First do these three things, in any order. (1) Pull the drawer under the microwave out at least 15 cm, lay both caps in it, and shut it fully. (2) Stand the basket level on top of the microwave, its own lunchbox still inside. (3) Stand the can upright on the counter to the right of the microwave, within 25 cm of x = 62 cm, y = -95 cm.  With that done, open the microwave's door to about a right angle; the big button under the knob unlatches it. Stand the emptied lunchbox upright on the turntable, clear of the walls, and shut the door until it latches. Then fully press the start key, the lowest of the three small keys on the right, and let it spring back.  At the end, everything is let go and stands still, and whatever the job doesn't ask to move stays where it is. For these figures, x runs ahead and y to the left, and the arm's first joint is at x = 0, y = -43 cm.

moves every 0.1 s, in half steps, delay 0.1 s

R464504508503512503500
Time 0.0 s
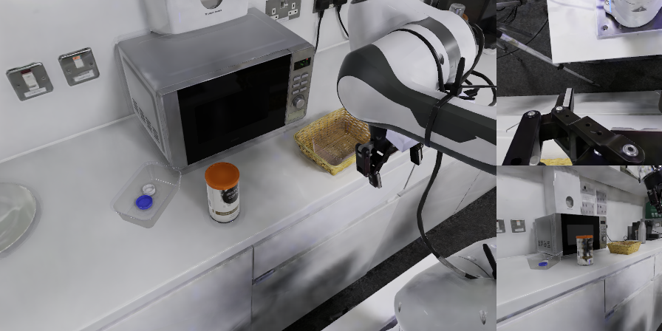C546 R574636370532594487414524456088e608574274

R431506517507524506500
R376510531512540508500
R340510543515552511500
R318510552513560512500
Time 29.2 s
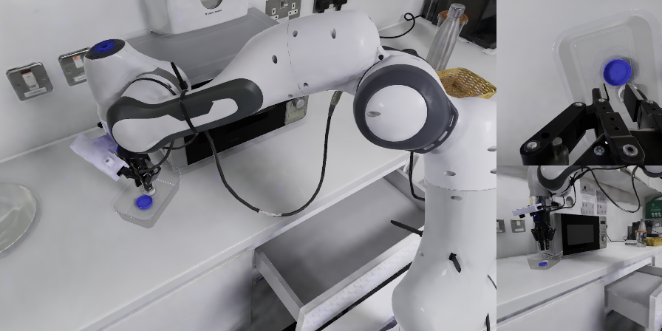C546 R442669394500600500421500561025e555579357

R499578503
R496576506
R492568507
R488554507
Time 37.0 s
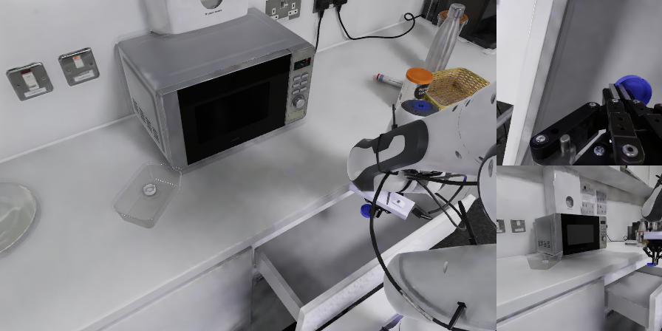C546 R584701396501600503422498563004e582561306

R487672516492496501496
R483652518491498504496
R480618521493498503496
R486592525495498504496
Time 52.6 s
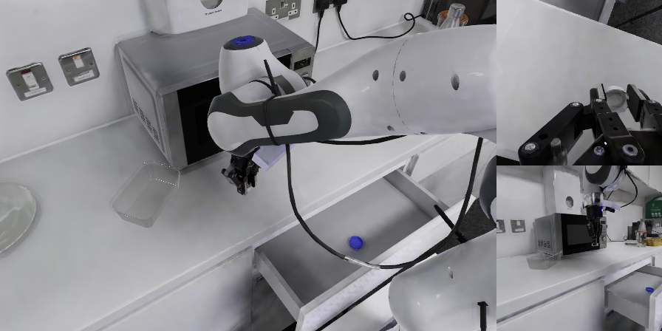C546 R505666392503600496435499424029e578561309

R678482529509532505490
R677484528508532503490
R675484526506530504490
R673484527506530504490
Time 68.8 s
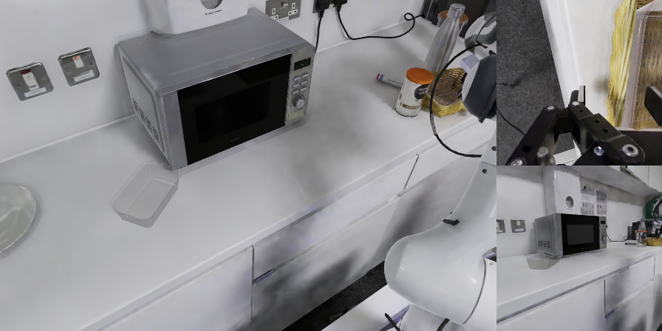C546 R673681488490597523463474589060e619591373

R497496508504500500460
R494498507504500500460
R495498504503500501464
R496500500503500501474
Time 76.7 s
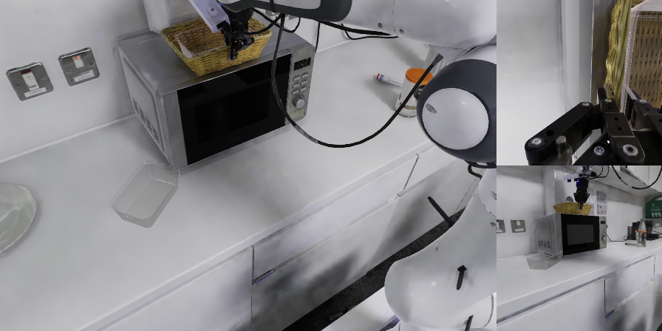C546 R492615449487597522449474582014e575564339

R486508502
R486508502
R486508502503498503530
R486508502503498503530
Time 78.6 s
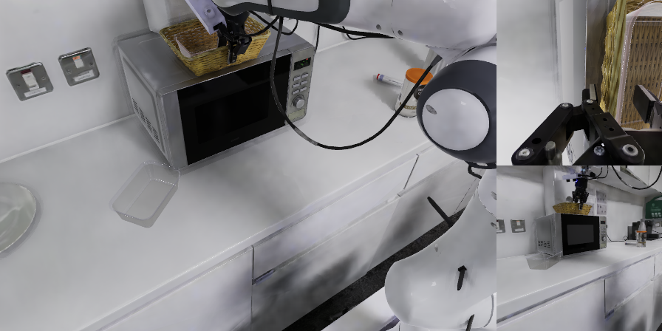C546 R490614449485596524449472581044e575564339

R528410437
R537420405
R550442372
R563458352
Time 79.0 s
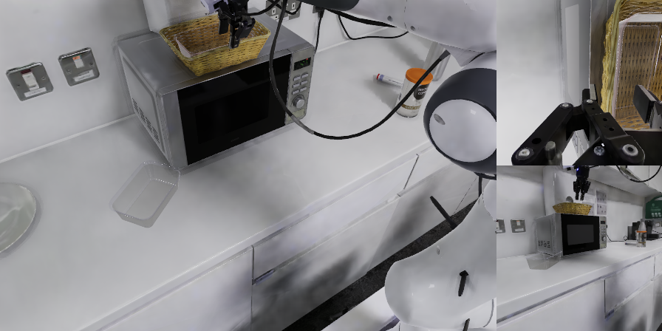C546 R492601441485596524450472582044e575563332

R566476363
R564488381e525496358
R550500421e523500402
R532508452
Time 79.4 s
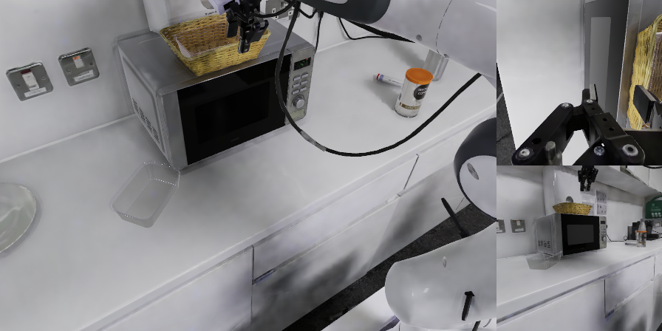C546 R498595424486596525450472582044e576561314

R520512475
R510512487497496503500
R505508491497494503500
R503504492497494503500
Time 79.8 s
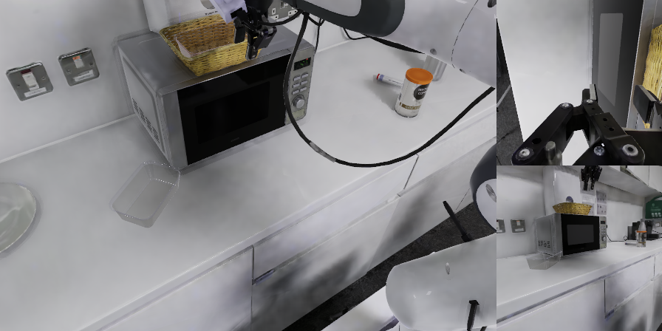C546 R501596420487596525451472582044e578561309

R501500493
R500498496
R500498496
hold
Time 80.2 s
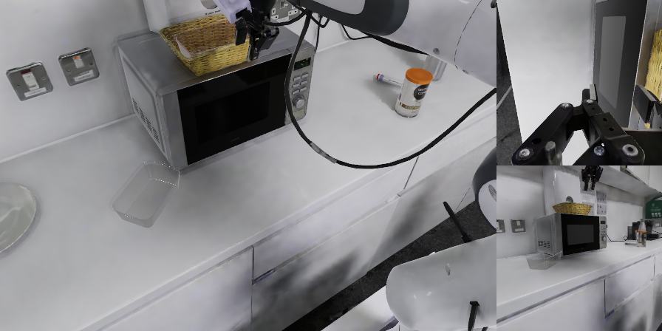C546 R501596419486596523449473582044e578561308

hold
hold
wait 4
R495512504e497500508
R483542511499498492500e490500519
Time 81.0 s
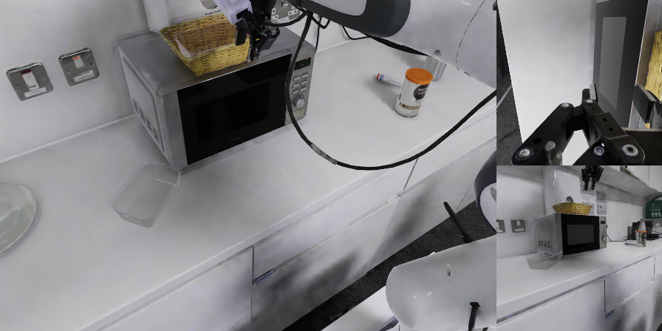C546 R502596419485596524449472581044e579561307

R467588515498494484500e481500538
R448640521496488474500e471500561
R431684521496482469500e464502586
R417712514495476467500e463506606
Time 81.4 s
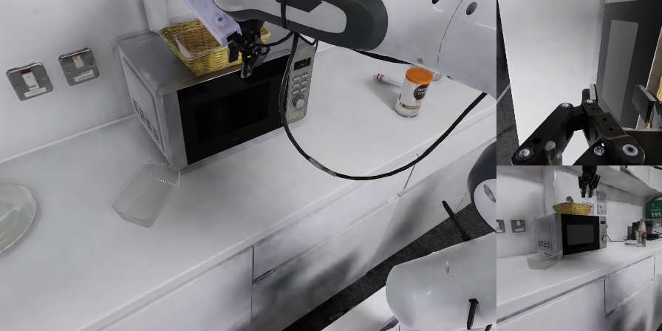C546 R498605419490597522444476580044e577561310

R407720494495468472500e468510619
R395710469495462478500e477514624
R384686443495456487500e487520624
R376656418495454498500e497522620
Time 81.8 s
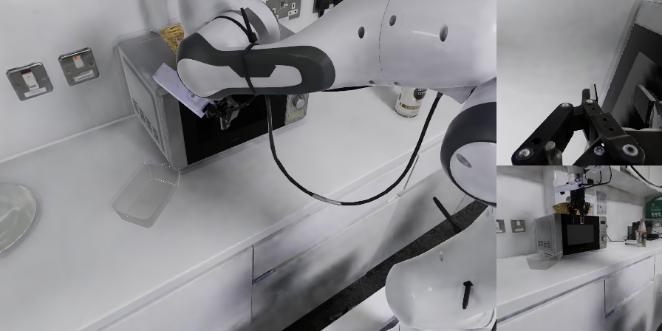C546 R484642416502598519427489568044e573562325

R371618399497452508500e510524615
R371582390496450517500e523524609
R381548393496456523500e532524599
R403514414495466524500e532522584
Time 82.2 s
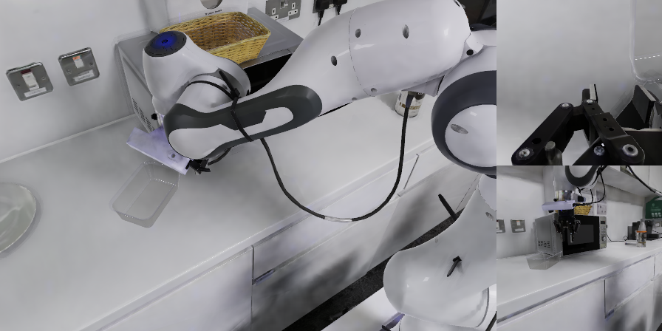C546 R467662400499599517412491547044e572564337

R434494449496480521500e528518564
R459486480498490516500e522512545
R477484501498498512500
R487484510500502506500
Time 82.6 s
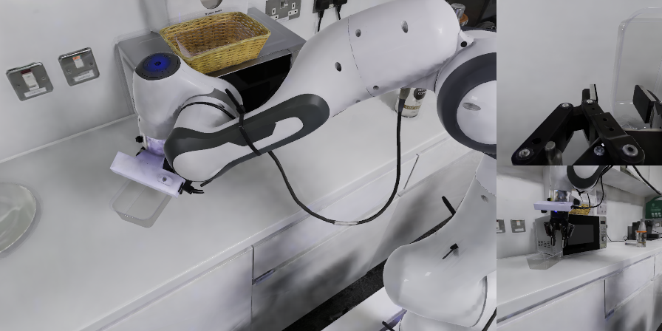C546 R458665390489598514408485535044e574566344

R489482511500504506500
R489482511502504506500
R489480511502504506500
R493484509
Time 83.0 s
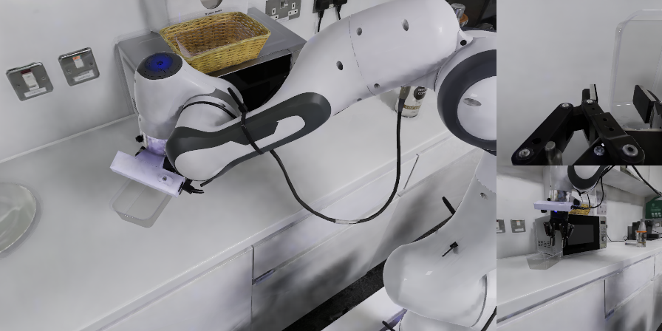C546 R458665390488598514408484535044e575566346

R495486509
R496490506
R499496503
hold
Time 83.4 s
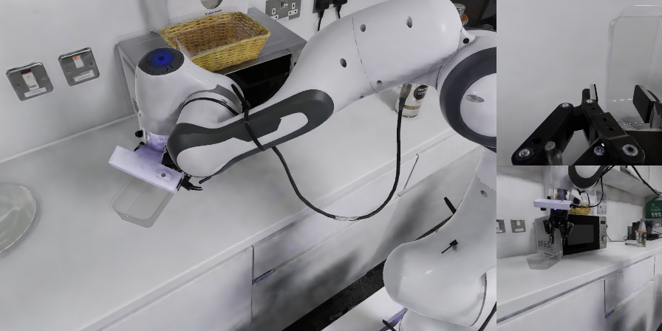C546 R457663391486598515409482537044e576567347

hold
hold
hold
R499524503
R496546506
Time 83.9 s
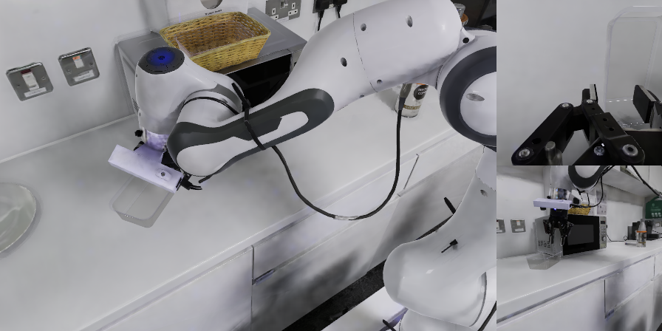C546 R456663391486598514409481537044e576567348

R493572509
R486590508
R483592505496502502500
R482588503
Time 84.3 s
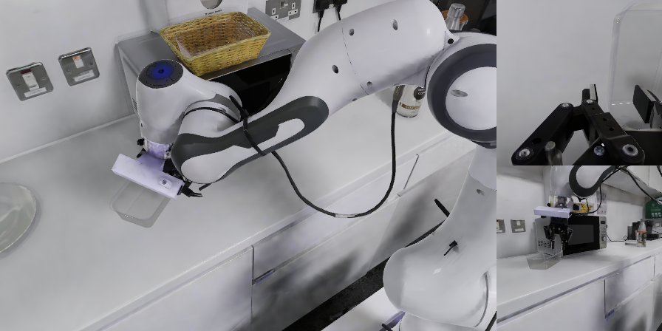C546 R457669393488598516409482537044e574569351

R483562500496502502460
R487538499499500503460
R488516498499500503460
R490506502501500502469
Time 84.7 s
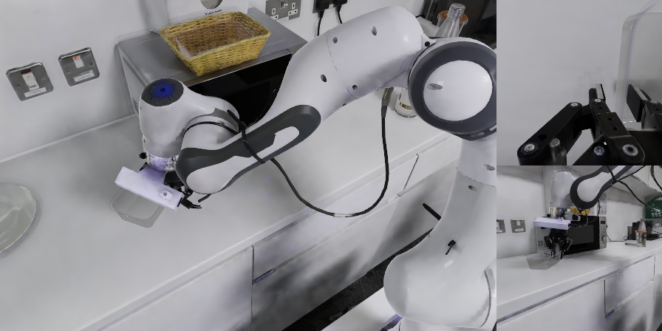C546 R456679393488598514409483538026e571573357

R492504501503500501479
R492504501503500501488
R494502502503500501492
R496502502502500499492
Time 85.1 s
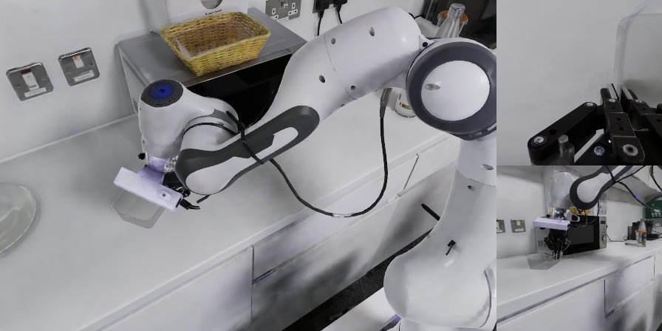C546 R454679393487598514409482538008e571573357

R501502502502500499492
R505502502
R507502501
R507502501
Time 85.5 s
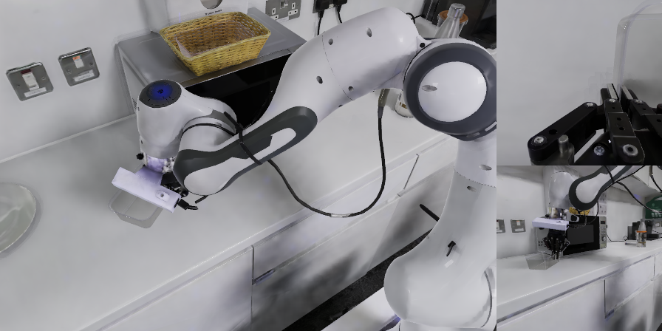C546 R454679393487598514409482538008e570573357

R507502501
R510482494
R516460485
R518442480
R521428477
R523442482
R521464487
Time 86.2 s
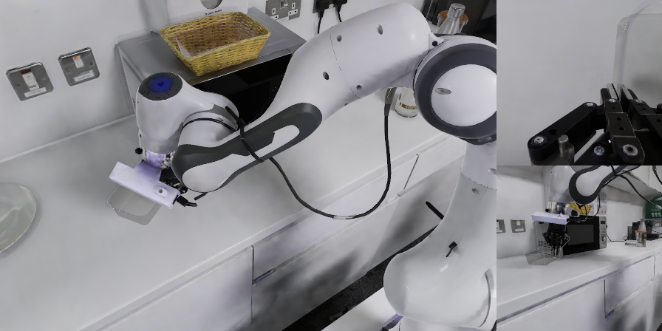C546 R454673392485598515410481539008e572570353

R518482491
R514490492
R510490492495496498492
R508488493495496498492
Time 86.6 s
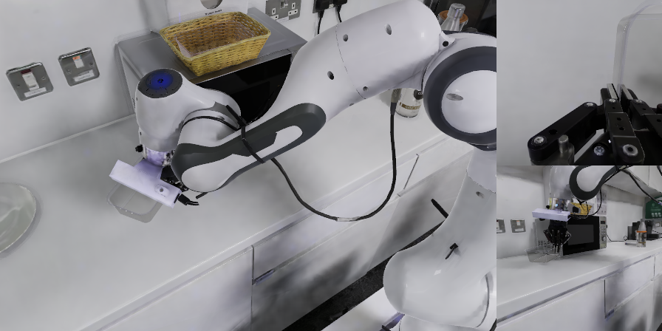C546 R456671391487598516410481539008e573568350

R505488496
R503492497
R499494498
R497496499
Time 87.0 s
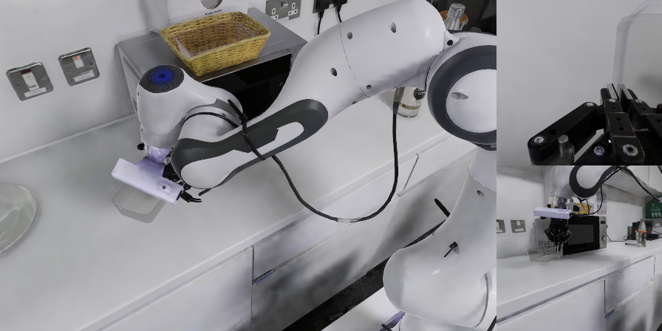C546 R457670391487598514409482538008e574568350

R498496501
R499496503
R499496503
R499498503
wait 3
R529498492
R559496485501496502492
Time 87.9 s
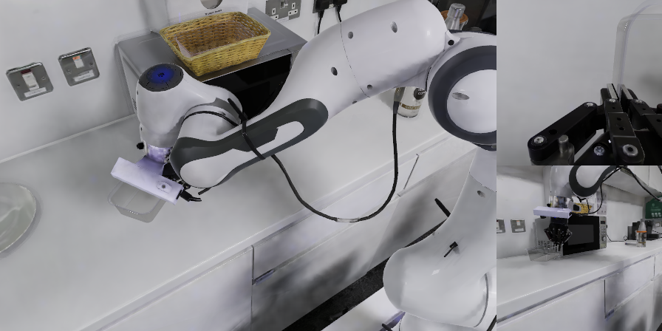C546 R457670390487598514409483538008e574568349

R560500489
R581510491504496498492
R577514493504496500492
R608510489503492503492
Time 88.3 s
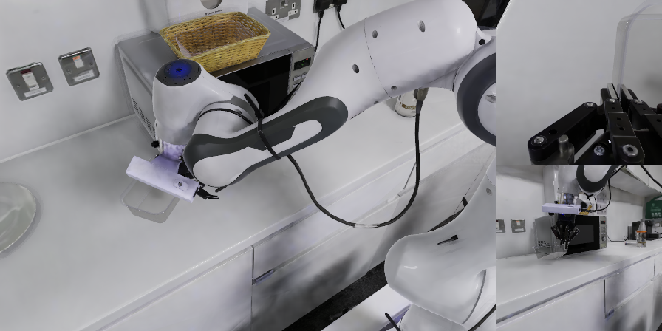C546 R466668388488598513408484536008e581565344

R633504502502490506492
R653494509499486509492
R656484529495486515492
R653476542492484518492
